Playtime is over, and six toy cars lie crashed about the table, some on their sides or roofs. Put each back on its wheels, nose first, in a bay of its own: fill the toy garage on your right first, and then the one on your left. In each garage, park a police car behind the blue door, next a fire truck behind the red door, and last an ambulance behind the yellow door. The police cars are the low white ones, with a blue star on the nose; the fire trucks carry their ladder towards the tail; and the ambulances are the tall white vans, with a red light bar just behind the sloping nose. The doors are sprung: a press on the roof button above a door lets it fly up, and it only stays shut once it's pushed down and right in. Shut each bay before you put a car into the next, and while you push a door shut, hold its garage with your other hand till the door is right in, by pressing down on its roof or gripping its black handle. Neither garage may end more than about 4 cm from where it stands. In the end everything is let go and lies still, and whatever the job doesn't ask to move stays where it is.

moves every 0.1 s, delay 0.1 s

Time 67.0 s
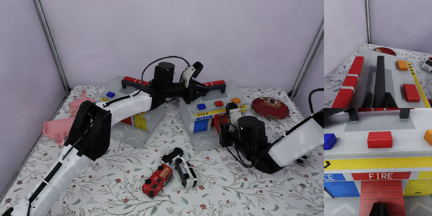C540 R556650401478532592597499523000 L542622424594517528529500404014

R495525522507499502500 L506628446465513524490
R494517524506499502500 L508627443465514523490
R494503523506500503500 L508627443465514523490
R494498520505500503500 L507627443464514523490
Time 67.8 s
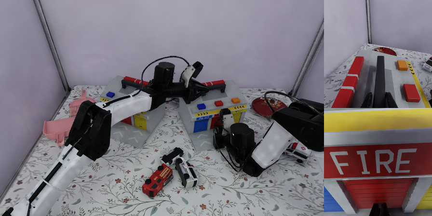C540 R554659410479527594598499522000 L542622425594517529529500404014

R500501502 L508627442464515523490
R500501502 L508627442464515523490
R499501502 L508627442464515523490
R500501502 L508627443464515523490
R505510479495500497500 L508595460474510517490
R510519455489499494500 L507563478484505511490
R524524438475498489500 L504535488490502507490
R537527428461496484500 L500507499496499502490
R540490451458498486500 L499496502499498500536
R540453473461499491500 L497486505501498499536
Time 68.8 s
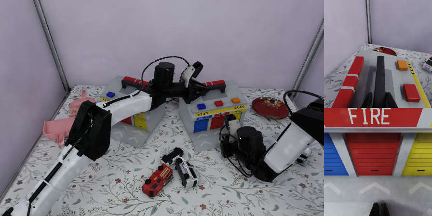C540 R561660396479549585596494527000 L542622425594516529529500404018

R540422494467502494500 L496491502501499500532
R538407503470501496500 L495496499502501501500
R527429518470501495500 L483487491501503503500
R518456529469500494500 L470477485500504505500
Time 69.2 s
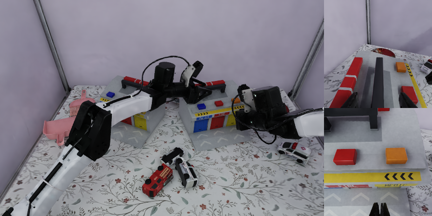C540 R570627405483560578597498523000 L542622424595515528529498404050

R504492537473499495500 L456476477492505509538
R493526538477498495500 L447474476486505511538
R495561506475497494500 L445471474483504510524
R500568485477497494500 L445467470480504509500
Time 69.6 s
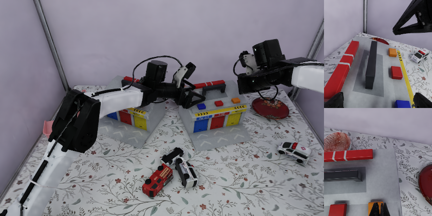C540 R570623423486573567598499522000 L530623418593530522528483405087

R509571459474498493500 L449465463480504507500
R514575446470499491500 L453464458480505507500
R515581443467499490500 L455465454481505506500
R518590438463499489500 L457461452483504505500
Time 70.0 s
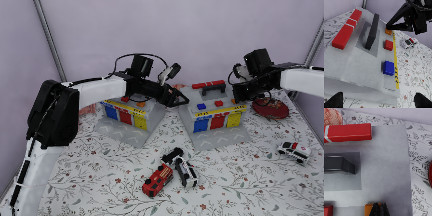C540 R571631421487578561597498522000 L515624409588546512532460414087

R518588438464499489500 L458460450484503504500
R517586438464499489500 L459459450486503503500
R511544463480500493500 L461459450487503503500
R506500488496501497500 L462463450487502503500
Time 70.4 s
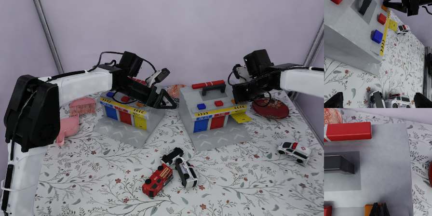C540 R571631421487578561597498522000 L503621396583555501539443427087

R501483486496502498500 L464465450488502503500
R496467484496503499500 L465466451490502503500
R479470470493502500540 L474462462497503500500
R460468462494501503540 L482459473502503497500
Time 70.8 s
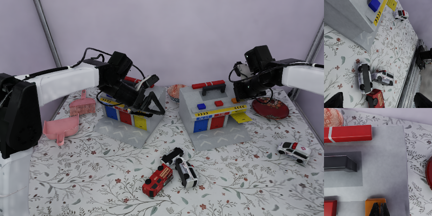C540 R571626420488579560597498522005 L494620385579561494546435439087

R445485444491499503540 L490462484506504495500
R440495431488498502540 L495467490508504494500
R445498425488500501540 L497471493509504494500
R452500422488501500523 L498471495509504494500
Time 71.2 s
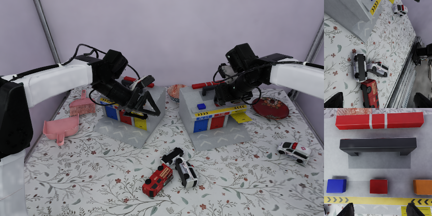C540 R549625404483584551596502529079 L491617380577563491548433443087

R459504421489503499500 L498470496510505493500
R465509419489504497500 L498469497511505493500
R471515418489505495500 L499470497510505493500
R475518419489506494500 L500476498509504494500
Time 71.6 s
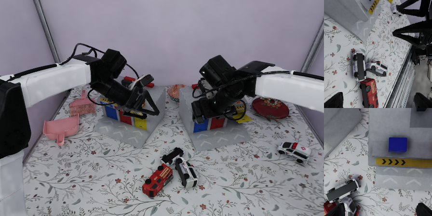C540 R532627382482589541594504533083 L490613380579561493545434440087

R482527419490506492500 L501486499506503496500
R488534420491506490500 L502496501503502499500
R495532433492505491500 L502502503
R498525447494505493500 L501502503
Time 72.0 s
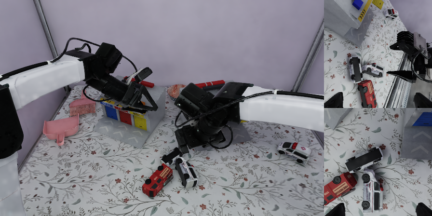C540 R522636357487594532594501535083 L490609378581559493541436435087

R505514471497506495500 L501503503
R511510485498506495500 L501502503
R515509494499506494500 L501503503
R515509495499504494500 L501503503
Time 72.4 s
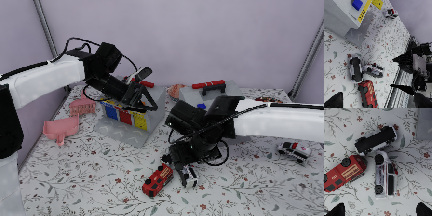C540 R520637352486594530594503534083 L491609379581559494541437434087

R515509495499504494500 L501505502
R515509495499503494500 L500505501
R514507495499503494500 L500504500
R510504496499502496500
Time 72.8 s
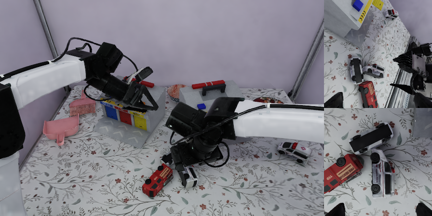C540 R522639351491595530595499531083 L491610379581559493541436435087

R504500497
R501500498
hold
hold
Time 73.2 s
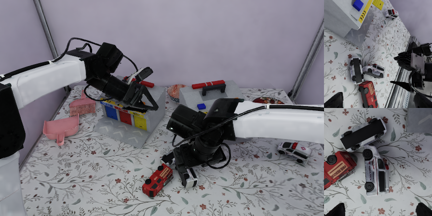C540 R524640350493595530595497530083 L491610379581559493541436435087

R498499499
R498498499
R499498500
hold
R499498500
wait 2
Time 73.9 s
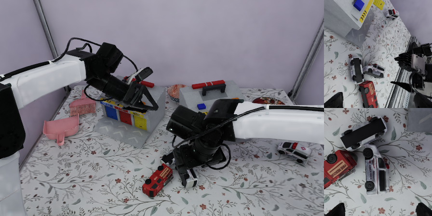C540 R524640350493595530595497530083 L491610379580559494542437435087

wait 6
R493508510502497503488
R486518520503496506488
R487529524503496505492
R490537524502496503500
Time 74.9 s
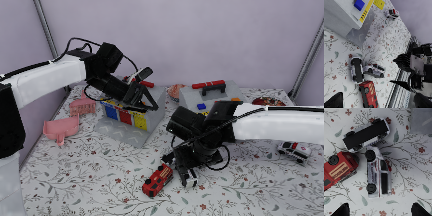C540 R522642352490594531595500532072 L491610379580559494542437435087

R492541521
R493542516
R492538512500498500500
R492535510
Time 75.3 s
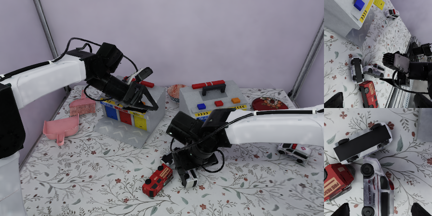C540 R521651356489594532594499533072 L491610379580559494542437435087

R496531507499499499500
R501529504497500497500
R502522503497500497500
R502517503498500498500
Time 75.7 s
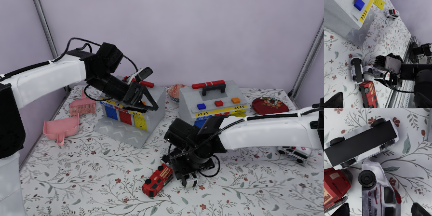C540 R520656357490594532594499533072 L491610379580559494542437435087

R501513504
R501512504
R501512504
R501512504
R501512503
R501508501
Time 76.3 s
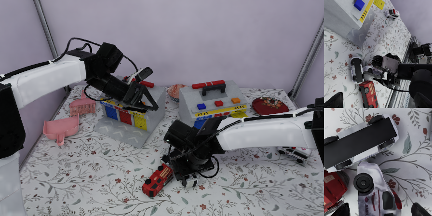C540 R521659358491595531595498533072 L491610379580559494542437435087

R500504500
hold
hold
hold
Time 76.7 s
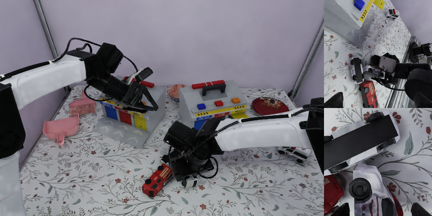C540 R520660358491595530594498533072 L491610379580559494542436435087

hold
hold
R500500499500500499460
R500499500500500499460
R500499500500500499460
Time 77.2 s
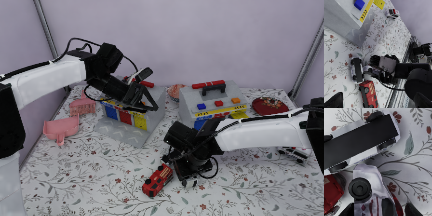C540 R520660358491595531594498533048 L491610379580559494542436435087

R501500500500500499460
R501499500500500499460
R501499499500500499460
R505480494499499497490 L497486509509503493500
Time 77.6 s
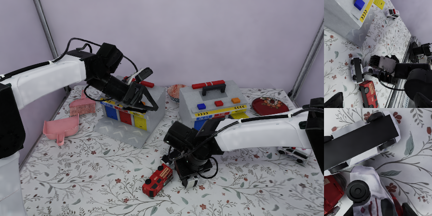C540 R520660358491595531594498533048 L491610379580559494542436435087

R508461488498497495490 L494473517518506487500
R511441495501491495490 L500471522518506484500
R509425504506485499490 L507471525515506481500
R524423509510475499490 L528484509504508484500
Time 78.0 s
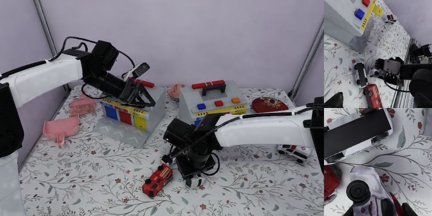C540 R523655356497596527593493537048 L489607383584555497537440429087

R541428513513467497490 L545497494495510487500
R552437517518460498490 L551510486487510491500
R556447517522454498490 L554516482483510493500
R536455517527451500490 L550515481483508494500
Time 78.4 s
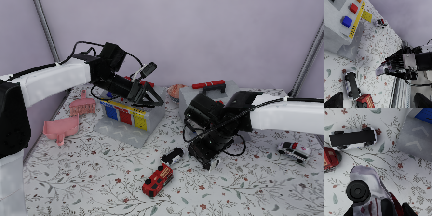C540 R539636360489593535576485564048 L500610380587547487526432432087

R512456519532449504490 L545512484484506495500
R480461520534451508490 L542512482484505496500
R460466519534453510490 L541515479484506497500
R449475518528462510490 L533513483486505498500
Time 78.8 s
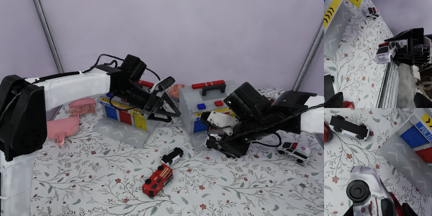C540 R544629364471584546543468585048 L512616373586544475524421443087

R447481516522470509490 L524512487488504499500
R458483512516480509490 L514506495492502499500
R469487507511487507490 L509500500496501498500
R478484504508492507490 L507498502498502497500
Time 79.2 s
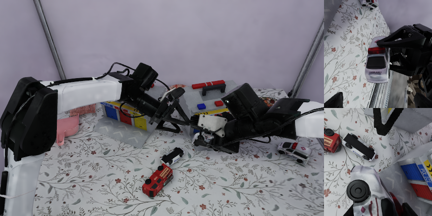C540 R535629367458577548524458588048 L516619370585543470525417450087

R483483503507495508490 L507498502499502496500
R485484502505496508490 L507498503499502496500
R486485502505497507490 L507498503499502496500
R488487501504498506490 L506498503500502497500
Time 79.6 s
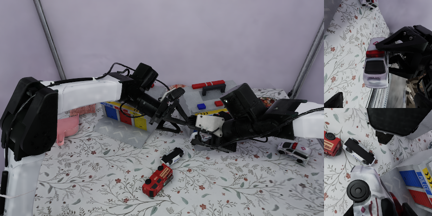C540 R533628368455575549522456587048 L516620370585542469524416452087

R491489501503499505490 L505497502501502497500
R495492501502499504490 L503495501
R499494501 L502496499
R501496501 L501498499
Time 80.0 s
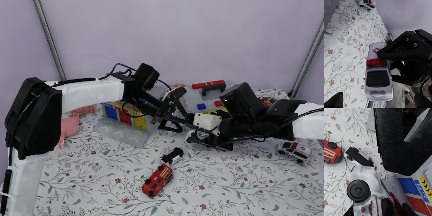C540 R530626368451571550522455586048 L518619370586540468521415451087

R503498500
R503499500
R503499500
R503499500
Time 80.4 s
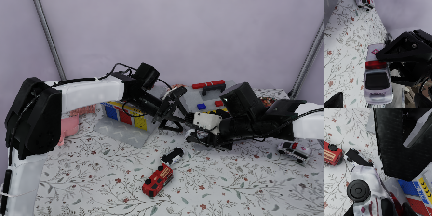C540 R530625368450571550522455586048 L518619370586540468521415451087

R503500500
R503501500
R502502500
R501502500
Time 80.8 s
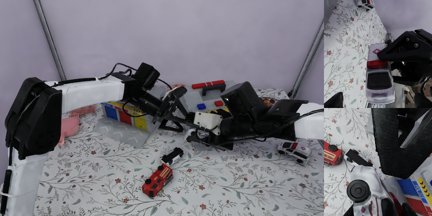C540 R530625368450571550522455586048 L518619370586540468521415451087

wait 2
L507506500497496504500
L515512499493492506500
L522514497494492506500
L524515497495493505500
L521518496496494505500
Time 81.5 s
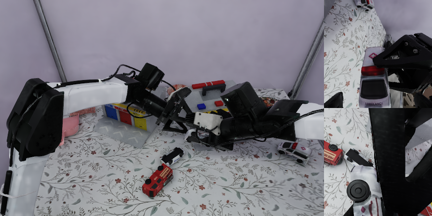C540 R530625368450571550522455586048 L524618368586540468523414453087

L517521497496495504500
L513522498496496504500
L510521498496497504500
L506518500496497504500
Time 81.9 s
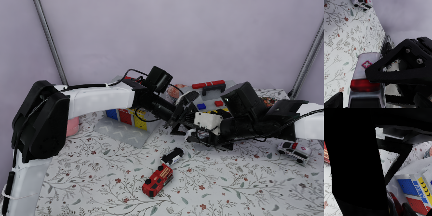C540 R530625368450571550522455586048 L528620366586540468523414455087

L503516501497497504500
L500513503498497503500
L499512504498497503500
L499512504498497503500
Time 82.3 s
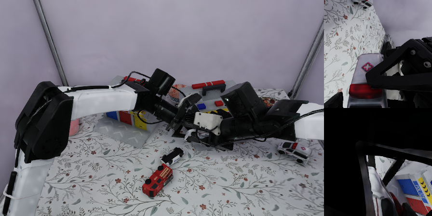C540 R530625368450571550522455586048 L529621365586540467523413456087

L499512504498497503500
L499512503498497503500
L499511503498498503500
L499508502
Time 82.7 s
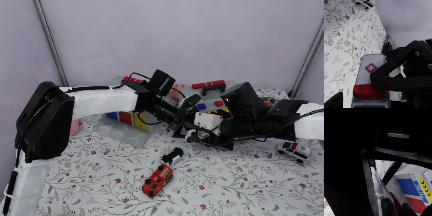C540 R530625367450571550522455586048 L529623365586541468526413458087

L499503501
hold
L499497500
L499497499
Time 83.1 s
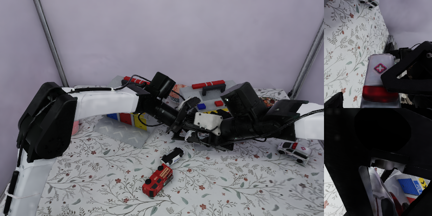C540 R530625367450571550522455587048 L529625366585542468527413459087

L499497499
L499497499
L499497499
L499497499
L500497499
L500497499
L500497499
L500497500
L500497500
L500497500
L500497500
L500497500
L500497500501500499460
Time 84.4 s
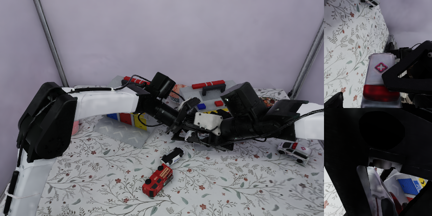C540 R530625367450571550522455586048 L529625366585542468527413459087

L500497500501500499460
L500497500501500499460
L500497500501500499460
L500498500501500500460
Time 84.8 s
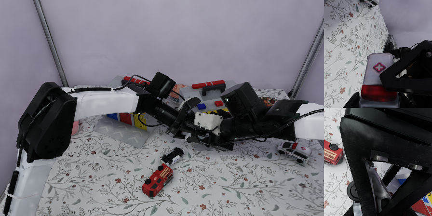C540 R530625367450571550522455587048 L529625365585541468527413459045

L500498500501500500460
L500498500501500500460
R500499500500500500530
R500499500500500500530
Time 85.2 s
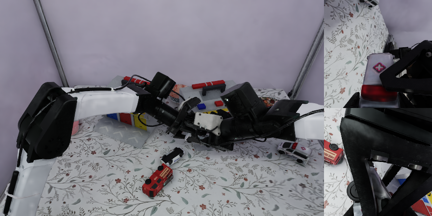C540 R530625367450571550522455587048 L529625365585541468527413459045

R500499500500500500528
hold
L500498500
L500497500
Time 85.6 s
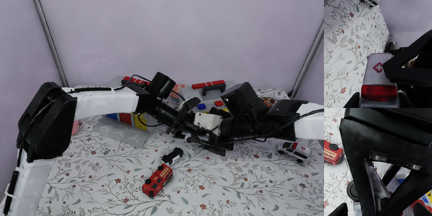C540 R530625367450571550522455587076 L529625365585542468527413458045

L500498500
R511496488497500497500
R522492476495500495500
R523473471494499501500
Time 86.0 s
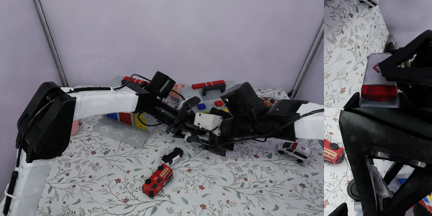C540 R532626366452573548521456588076 L529624365585542469527413458045

R520452470496498509500
R516461475491497515515 L501497514518501490490
R512479479485496518515 L501495528537503480490
R510495486481493521510 L501498529548505475490
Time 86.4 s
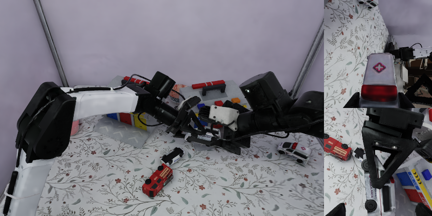C540 R538612361444569546525460588090 L529624366587541471522416450045

R507503488480489523500 L499500529552505473490
R511506488482487523500 L500497521552505473490
R512502488486485524500 L501492513552506473490
R511498488490487521500 L505482500552508471490
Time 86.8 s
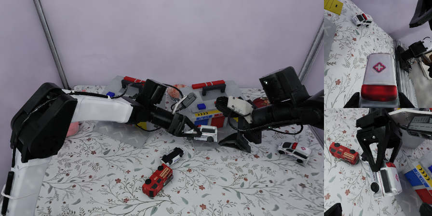C540 R544615363431564533528482594091 L528629370593532481503442419045

R509498488493488518500 L508474490553510469490
R502497486496489512500 L506473484550510471490
R497498485498490509500 L503475481546510473490
R495499485499492506500 L502481480536508478490
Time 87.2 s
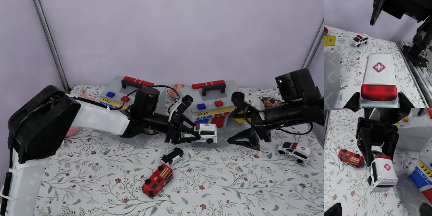C540 R548614363422557526525490596091 L528626368597518484488482402045

R495501487499494504500 L500486482527506483490
R496502488499495503500 L500489488517504488490
R497502489499496502500 L501491492511503492490
R498502491499497502500 L501493494506503495490
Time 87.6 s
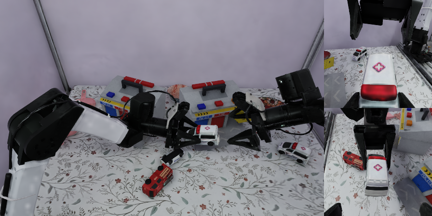C540 R547614362420555524523491597091 L528624365598510484483503401045

R498500494 L501496494504502496490
R498500496 L501498495502502497490
L501499495502502498490
L501500495
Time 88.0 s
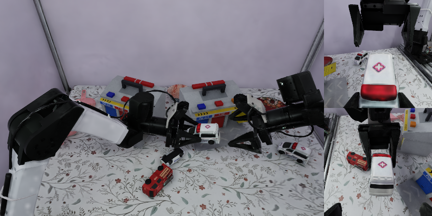C540 R547614360419554522521492597091 L528622365598507483482508402045

L500502496
L500503498
L499503500
L500502501
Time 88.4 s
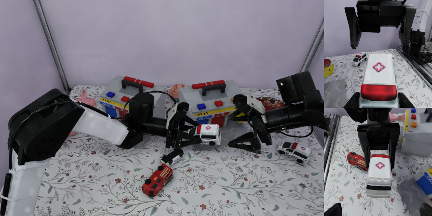C540 R547614360418554522520492598091 L529622364598507482481508402045

L500502501
hold
hold
L500502501
L500502501
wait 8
R491504505497503499500
R480507510494507497500
R474511511494506498500
R473513514495506498500
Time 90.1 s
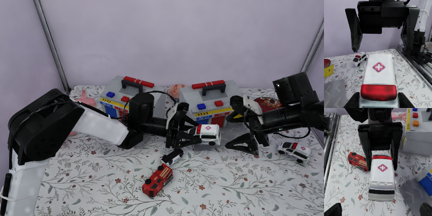C540 R542617359420557520521495598091 L529622364598507482481508402045

R478509515498505500500
R479506514500503501500
R484502513
R488501513
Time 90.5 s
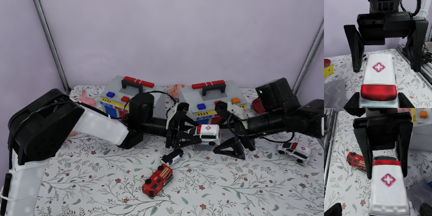C540 R537622360421559519522498597091 L529622364598507482481508402045

R493498512
R495496510
R496496509
R496496508
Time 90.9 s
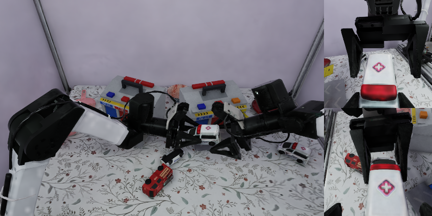C540 R536622361421558520523498597091 L529622364598507482481508402045

R496497507
R497495506
R498495503
R499497502
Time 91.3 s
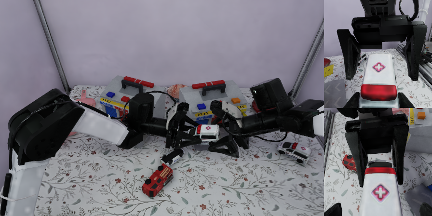C540 R535621363421558521524498597091 L529622364598507482481508402045

R500499500
hold
hold
R500501499500499500460
